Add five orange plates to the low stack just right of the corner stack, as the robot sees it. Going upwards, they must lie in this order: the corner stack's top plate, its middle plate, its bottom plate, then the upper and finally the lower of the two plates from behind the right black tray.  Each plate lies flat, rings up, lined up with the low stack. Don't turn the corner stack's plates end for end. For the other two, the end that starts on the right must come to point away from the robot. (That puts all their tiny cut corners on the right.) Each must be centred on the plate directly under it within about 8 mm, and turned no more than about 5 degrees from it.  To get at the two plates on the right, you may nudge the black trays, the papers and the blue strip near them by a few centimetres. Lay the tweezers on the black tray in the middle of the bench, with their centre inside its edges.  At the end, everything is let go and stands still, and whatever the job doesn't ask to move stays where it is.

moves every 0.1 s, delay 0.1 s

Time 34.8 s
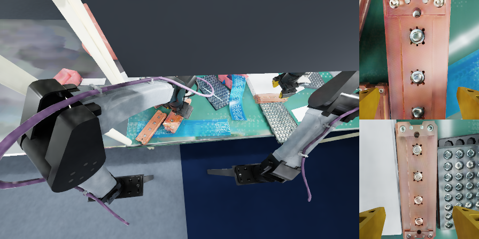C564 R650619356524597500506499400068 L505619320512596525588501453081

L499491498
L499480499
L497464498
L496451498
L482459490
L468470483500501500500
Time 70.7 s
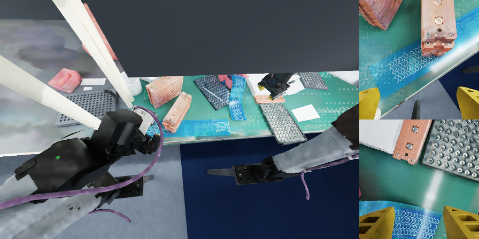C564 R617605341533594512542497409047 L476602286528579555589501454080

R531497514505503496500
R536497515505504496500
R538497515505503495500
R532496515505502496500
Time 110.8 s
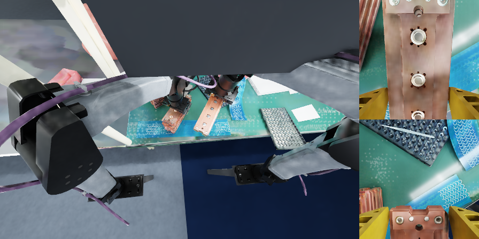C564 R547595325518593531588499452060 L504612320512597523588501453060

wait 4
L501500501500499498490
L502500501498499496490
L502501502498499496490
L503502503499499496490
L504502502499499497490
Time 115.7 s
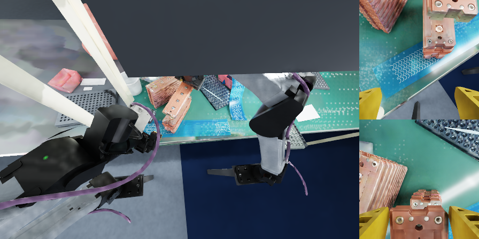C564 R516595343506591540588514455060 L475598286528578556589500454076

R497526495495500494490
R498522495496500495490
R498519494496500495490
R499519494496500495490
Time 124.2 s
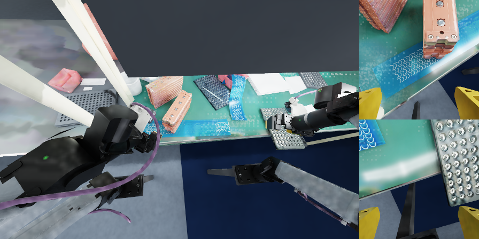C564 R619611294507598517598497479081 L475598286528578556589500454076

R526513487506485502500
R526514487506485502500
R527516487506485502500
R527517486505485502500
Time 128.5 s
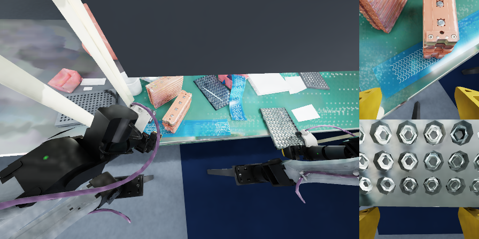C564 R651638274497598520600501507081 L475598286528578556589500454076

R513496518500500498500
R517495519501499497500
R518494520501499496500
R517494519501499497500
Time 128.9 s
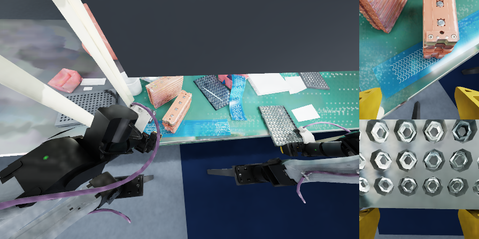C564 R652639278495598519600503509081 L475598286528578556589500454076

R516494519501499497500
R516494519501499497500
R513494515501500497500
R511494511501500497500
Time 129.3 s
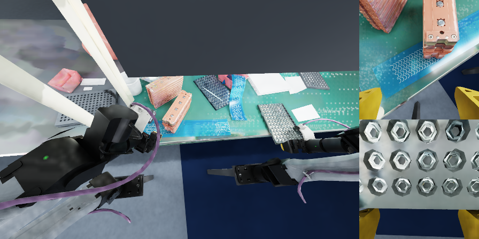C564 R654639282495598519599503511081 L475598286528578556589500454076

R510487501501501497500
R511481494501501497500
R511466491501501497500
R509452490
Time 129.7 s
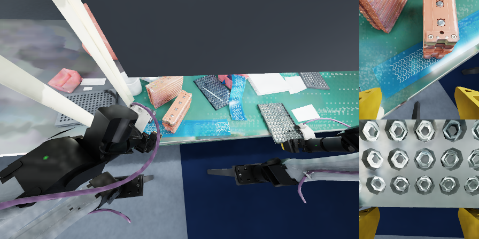C564 R654639282495598519599503512081 L475598286528578556589500454076

R506444492
R502445494
R496455493
R493464493
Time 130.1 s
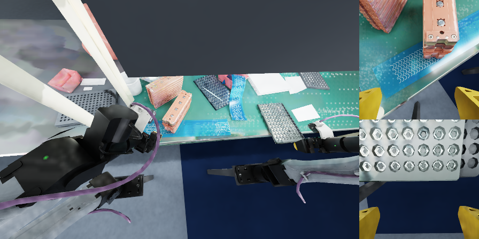C564 R659625280499598521599498511081 L475598286528578556589500454076

R493474494
R495480496
R497484498
R499484499
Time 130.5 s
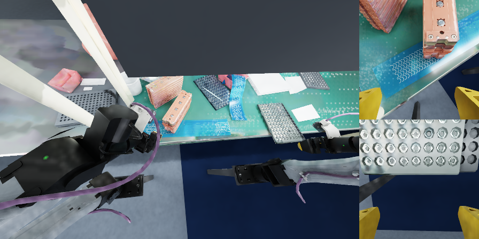C564 R657622279496598519599502512081 L475598286528578556589500454076

R501484499
R502486499
R501492500
R500498500
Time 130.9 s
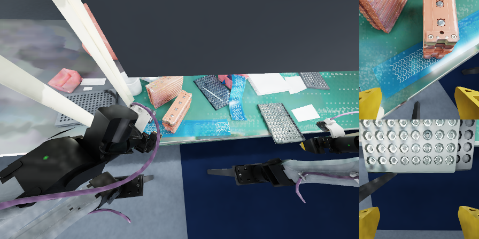C564 R657618278498598520599500511081 L475598286528578556589500454076

hold
hold
hold
hold
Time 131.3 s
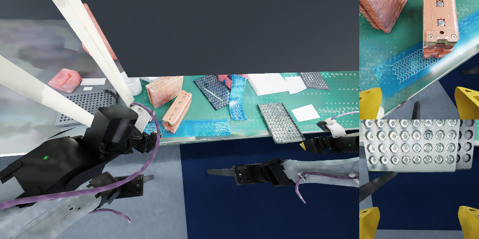C564 R657617278497598520599500511081 L475598286528578556589500454076

hold
hold
hold
hold
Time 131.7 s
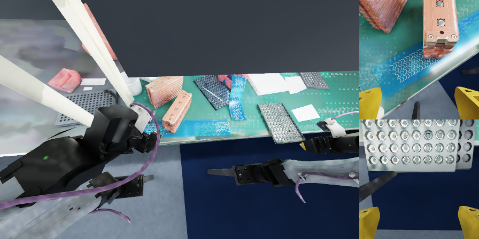C564 R657617278497598520599500511081 L475598286528578556589500454076

hold
hold
hold
hold
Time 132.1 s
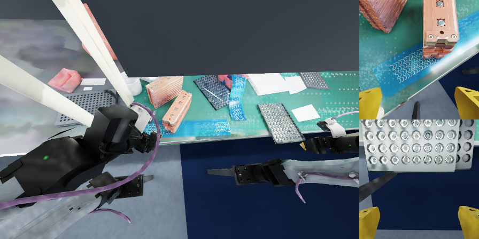C564 R657617278498598520599500511081 L475598286528578556589500454076

hold
hold
hold
hold
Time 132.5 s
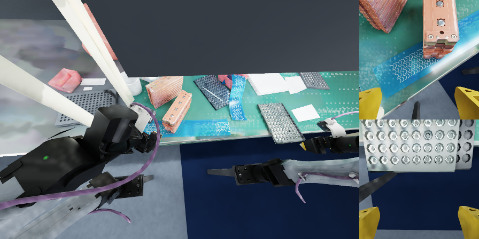C564 R657617278498598520599500511081 L475598286528578556589500454076

done
